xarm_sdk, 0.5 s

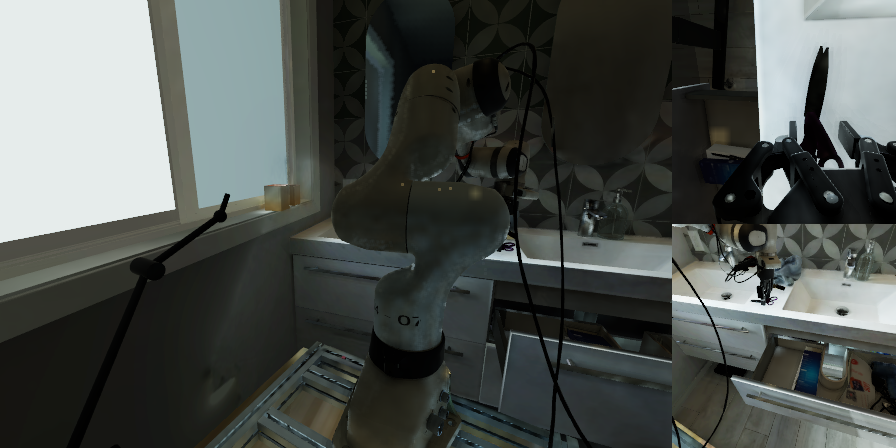R 650 -94 20, -18 6 -98, 97 18 -17, 45. Camera -429 -132 324, 83 52 -23, 53 -85 -1
arm.set_servo_cartesian([650.3, -94.1, 20.1, -170.3, -5.3, 99.4])
arm.set_gripper_position(457)

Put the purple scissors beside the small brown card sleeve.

arm.set_servo_cartesian([660.4, -86.5, 18.2, -171.9, -6.9, 99.6])
arm.set_gripper_position(559)
